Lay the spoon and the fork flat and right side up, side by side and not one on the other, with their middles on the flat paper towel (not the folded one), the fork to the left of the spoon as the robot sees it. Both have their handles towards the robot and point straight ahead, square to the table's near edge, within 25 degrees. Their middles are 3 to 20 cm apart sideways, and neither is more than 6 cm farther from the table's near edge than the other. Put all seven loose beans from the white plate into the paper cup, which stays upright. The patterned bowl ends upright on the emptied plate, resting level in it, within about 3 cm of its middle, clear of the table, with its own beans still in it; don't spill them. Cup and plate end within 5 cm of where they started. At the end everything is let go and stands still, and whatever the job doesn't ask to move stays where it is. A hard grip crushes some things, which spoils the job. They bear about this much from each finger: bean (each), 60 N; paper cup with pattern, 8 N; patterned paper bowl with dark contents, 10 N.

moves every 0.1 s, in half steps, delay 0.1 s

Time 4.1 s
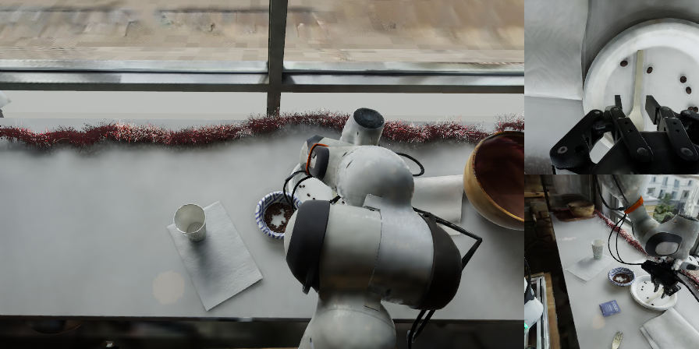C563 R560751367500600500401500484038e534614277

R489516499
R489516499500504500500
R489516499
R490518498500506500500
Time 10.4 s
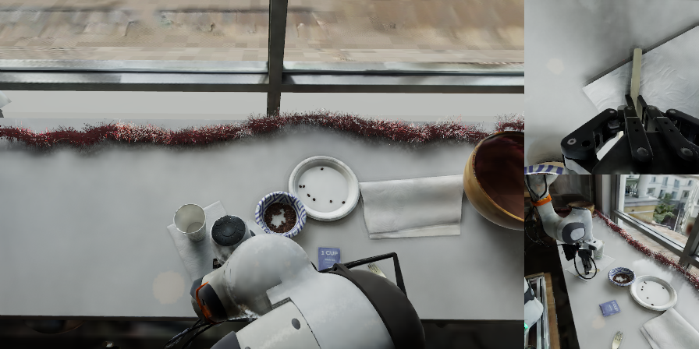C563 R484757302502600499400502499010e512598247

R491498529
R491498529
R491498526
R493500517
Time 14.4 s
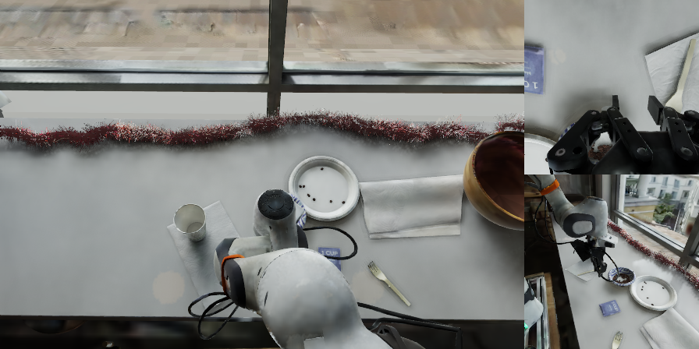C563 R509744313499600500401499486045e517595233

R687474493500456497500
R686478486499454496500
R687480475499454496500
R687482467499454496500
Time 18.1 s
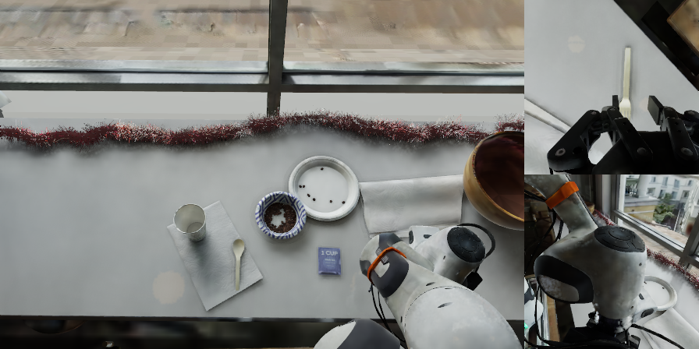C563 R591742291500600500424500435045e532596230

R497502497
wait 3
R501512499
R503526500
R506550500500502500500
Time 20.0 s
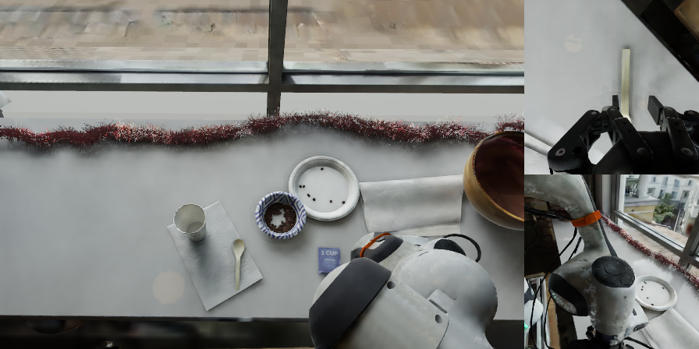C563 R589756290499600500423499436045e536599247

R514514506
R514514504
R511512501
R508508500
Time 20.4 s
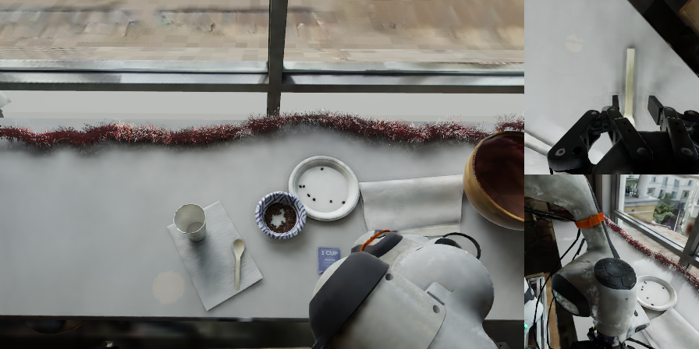C563 R590757291500600500424500435045e537600249

R504502499
hold
R499494499
R499494499
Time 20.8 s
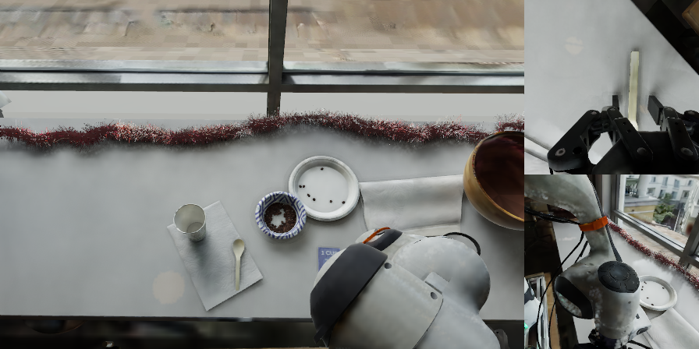C563 R591758291500600499424500435045e537601252

R497494500
R496494501
R496494501
R496494501
R496494501
R497496500
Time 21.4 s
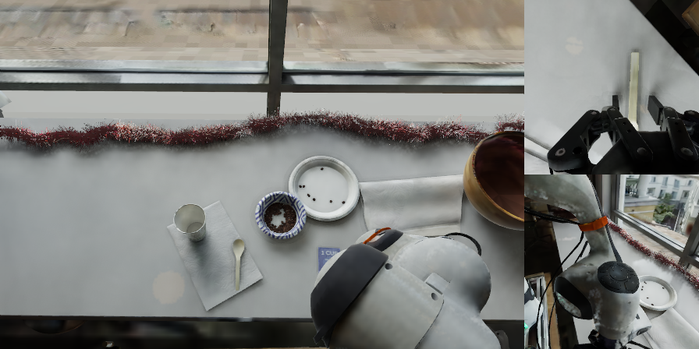C563 R591758291500600499424500435045e538601251

R496496498
R495498497
R493500495
R495500494
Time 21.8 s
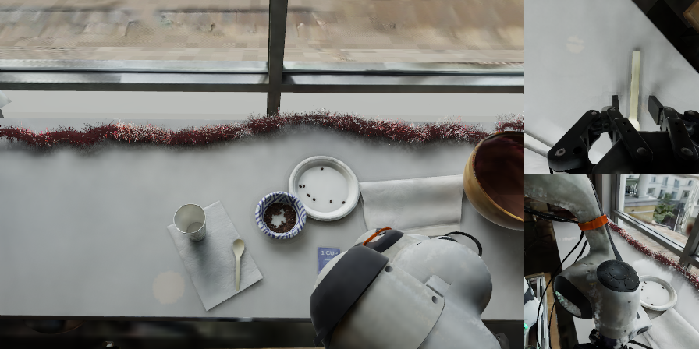C563 R591757291500600500424500435045e537600251

R496500496
hold
hold
hold
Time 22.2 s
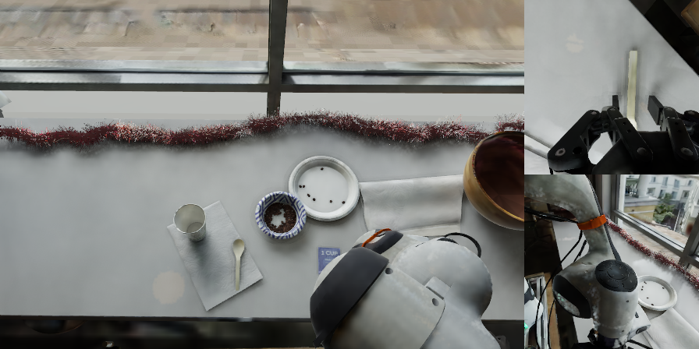C563 R591757291500600500424500435045e537600250

hold
R501502499500502500460
R500502500500502500460
R500502500500502500460
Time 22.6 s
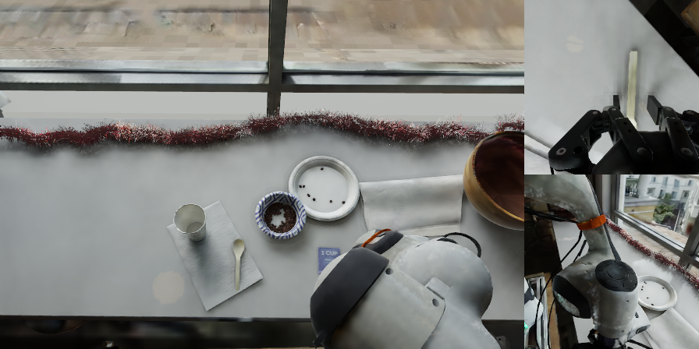C563 R591757291500600500424500435038e537600250

R500502500500502500467
R500502500500502500476
R500502500500502500485
R501502501500502500491
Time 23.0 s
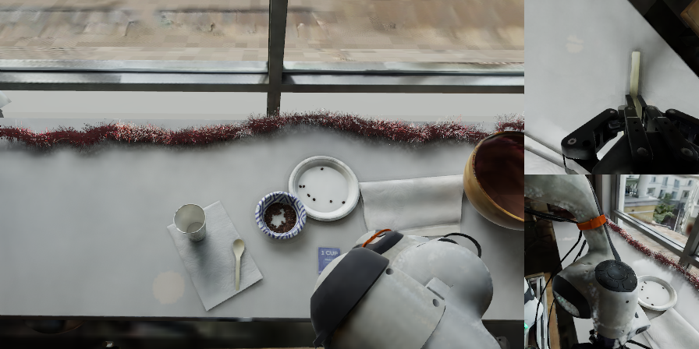C563 R591757291500600500424500435010e537600250

R500502503500502500491
R500488503500502500491
R500476503
R484450512
R463426522
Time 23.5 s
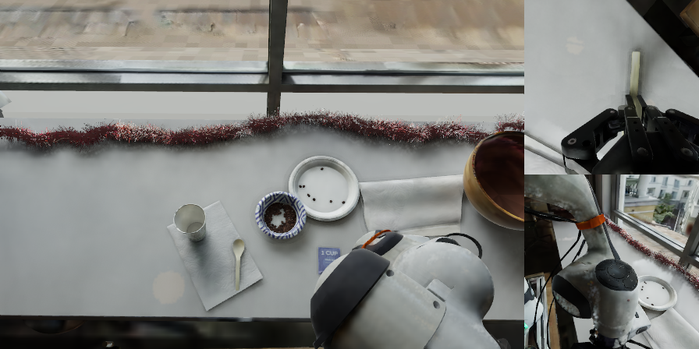C563 R591756291500600499423500436010e537600248

R418418546501508501491
R377418567504514502491
R340434576504520502491
R322450576501524501491
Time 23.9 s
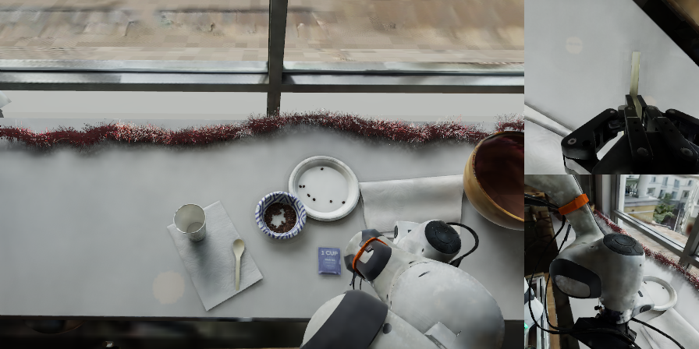C563 R582747297500600499420500440010e533596237

R312466566500528500491
R313476558500530500491
R315484545499534499491
R312490536499536501491
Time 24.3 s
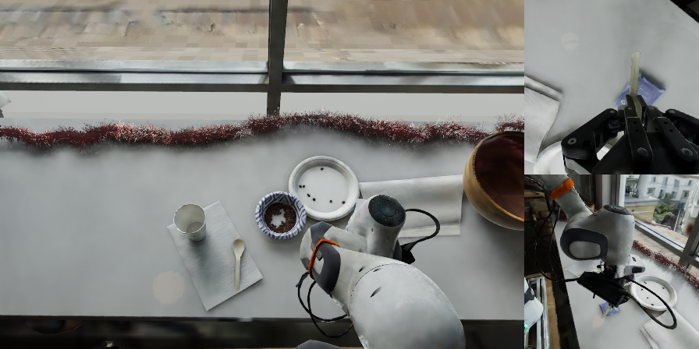C563 R554741309500600500413500451010e526595230

R309496526499540501491
R306500518499540501491
R304504506499540501491
R305508498499540501491
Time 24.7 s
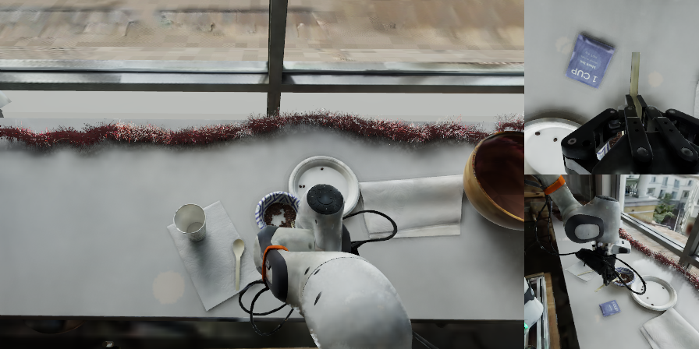C563 R526741314501600500405501469010e521595229

R307516488500538503491
R308522481500536503491
R310534474500532503491
R311544468497528503491
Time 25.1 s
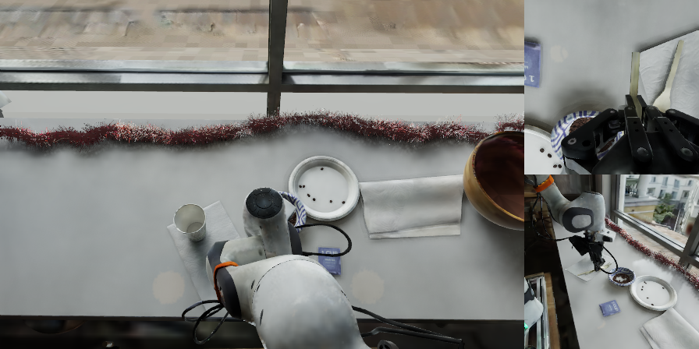C563 R499741311501600501401501487010e516595230

R332554471497522503491
R351560475496516504491
R396566486496510504491
R431568495496504504491
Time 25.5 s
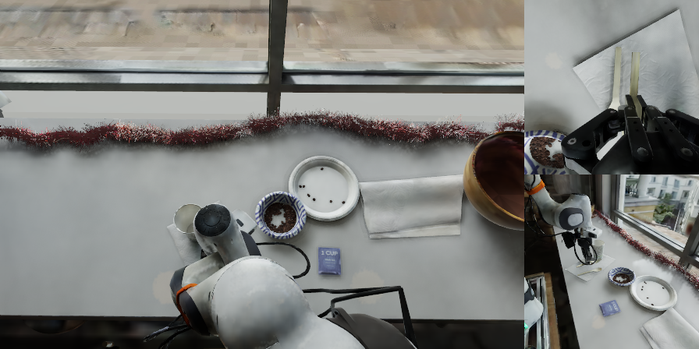C563 R476746305502600502400502498010e512596236

R459562502
R470556505
R478542509
R482534510
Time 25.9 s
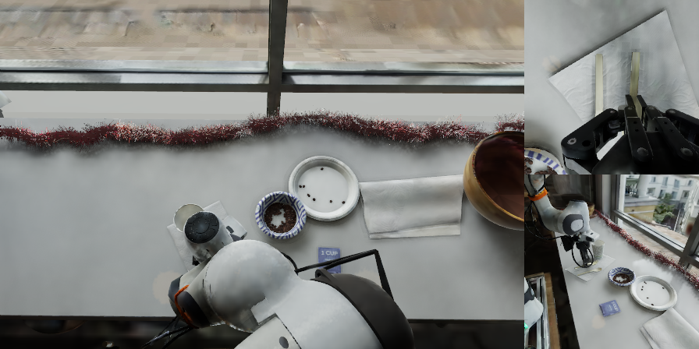C563 R471753304501600500400501500010e510597245

R485524511
R487518509
R485514508
R487512506
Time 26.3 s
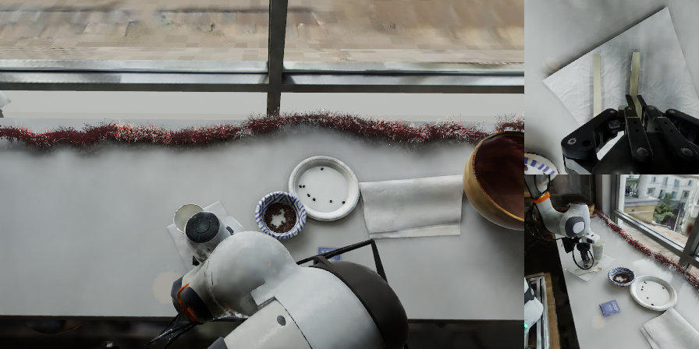C563 R471755304501600500400501500010e510598249

R487512506
R487512506
R488512505
R491510505
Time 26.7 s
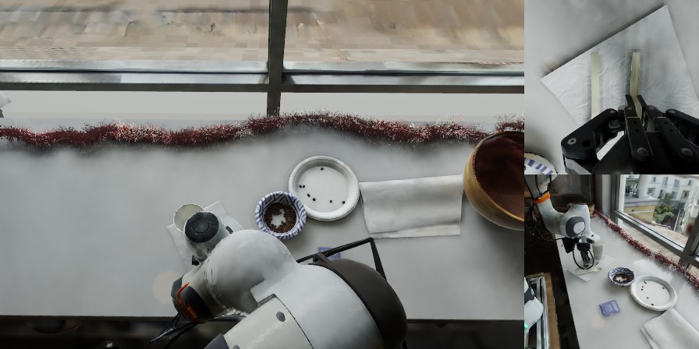C563 R470755305500600500400500500010e510599250

R494506503
R496502501
hold
hold
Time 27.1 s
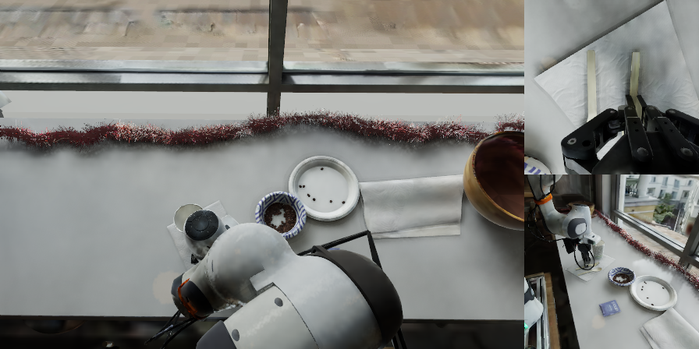C563 R469757306500600499400500500010e509600252

R502498496
R502498496
R502498496
R503498497
R503498497
R503498497
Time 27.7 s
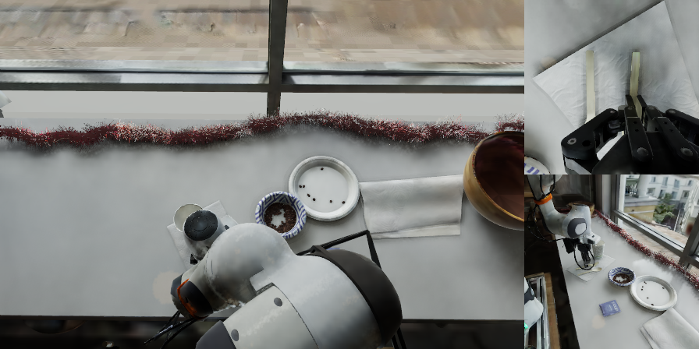C563 R469757305500600499400500499010e509600252

R503498497
R503498497
R503498497
R503498497
R503498497
R503498497
R503498497
R503498497500500500521
R501496499500500500521
R501484501500500500521
R500470503500500500512
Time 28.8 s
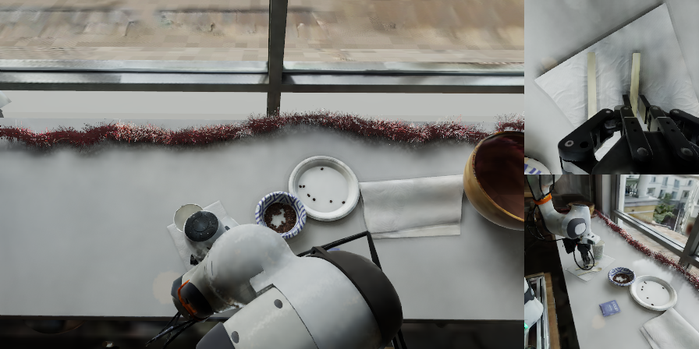C563 R470757305500600499400500499022e509599251

R523452525
R547440544
R585432577
R614428607
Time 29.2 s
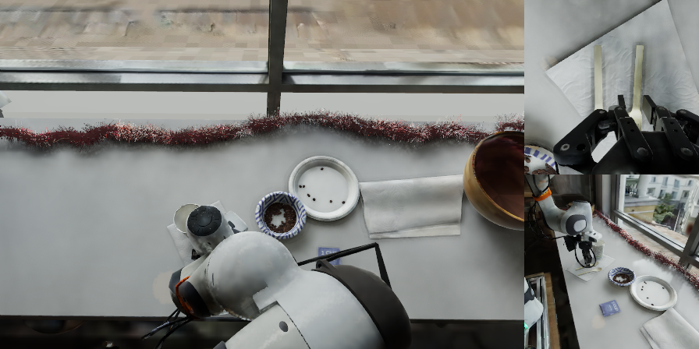C563 R473752308500600500400500500030e511598247

R633432628
R640438638
R638446639
R637452641496496504500
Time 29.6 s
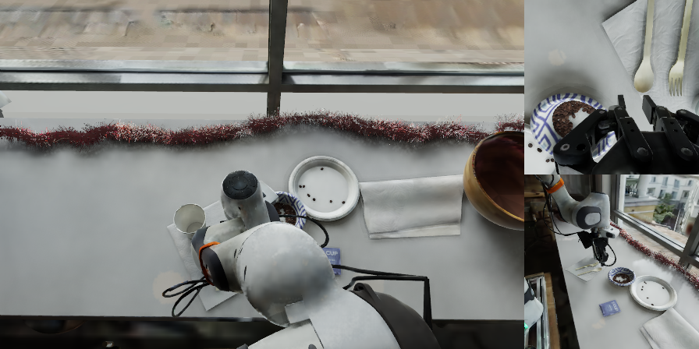C563 R493741326501600502400501501030e515596243

R635458642494496503500
R633468646494496503500
R635476651493496504500
R637482654491494502500
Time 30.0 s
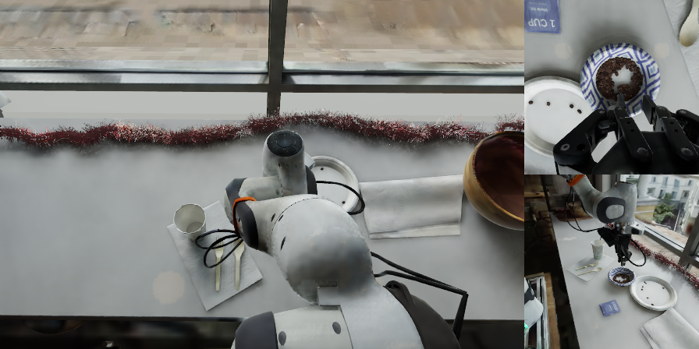C563 R514731344501600503400501502030e519597247

R643490657491494502500
R644494661491494502500
R635506651491494502500
R623514640493494504500
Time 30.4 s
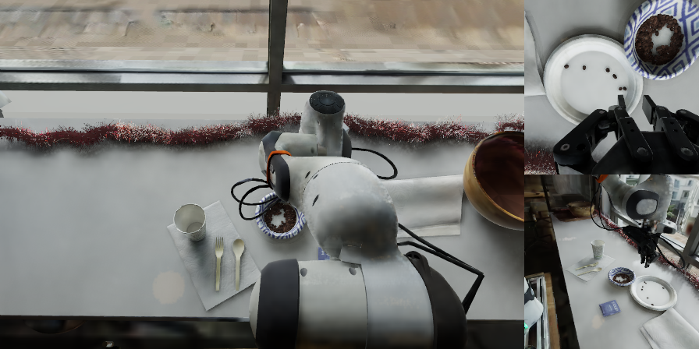C563 R535725364501600503400501502030e524602258

R589530608494494503500
R559540581494494503500
R528540553493494504500
R512532532493494504500
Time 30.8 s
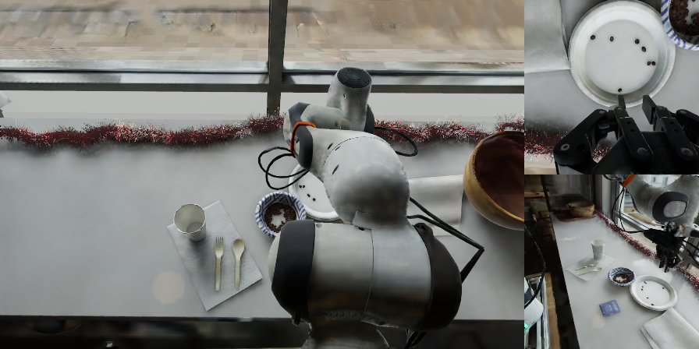C563 R549726377501600502400501502030e529608270

R507522523496494504500
R506514516496494504500
R506512513497494503500
R505514512496496504500
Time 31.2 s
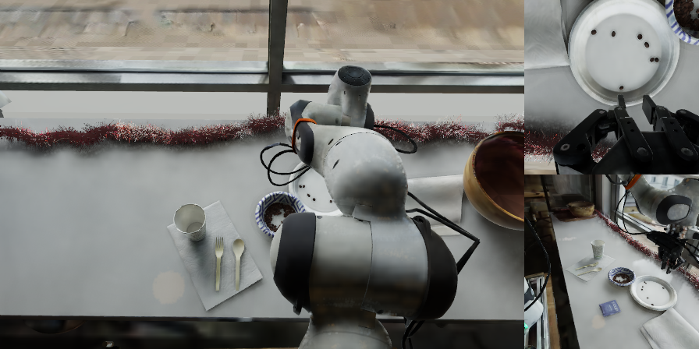C563 R549728379501600501400501501030e530610273

R505514512
R504514510
R501510507
R498504504
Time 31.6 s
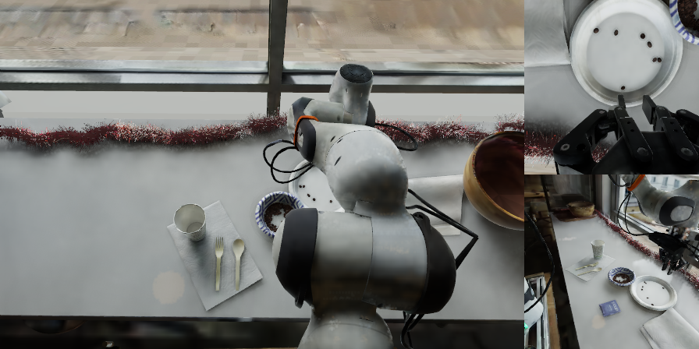C563 R550729380501600500400501500030e530611274

R496498501
R493494498
R495494497
R496496496
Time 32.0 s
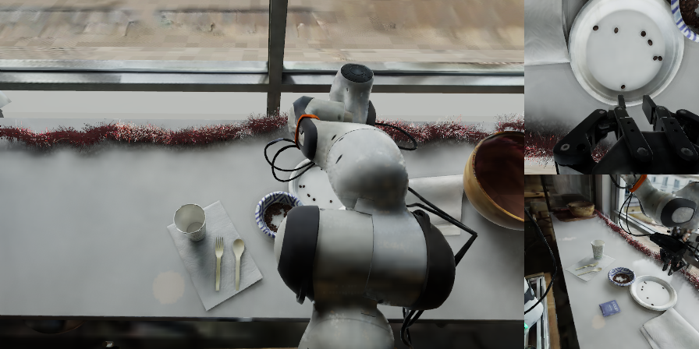C563 R550730381500600499400500500030e531612276

R499496496
R500496494
R500496494
R500496494
R500496494
R500496494
R500498494
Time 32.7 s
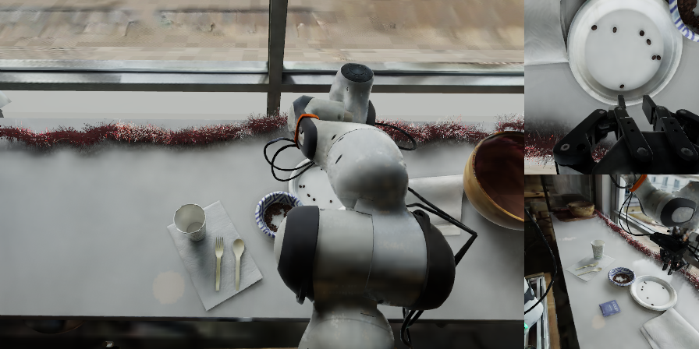C563 R550730381499600500400499500030e531612275

R500498494
R500500494
R500502494
R500502497
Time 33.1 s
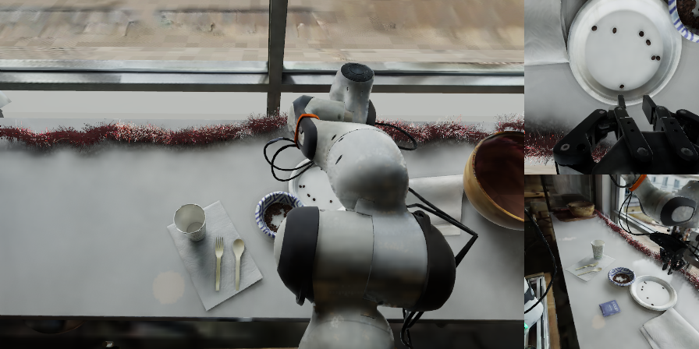C563 R550729381499600500400499500030e531612275

hold
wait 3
R501486501
R501474501
R504478483
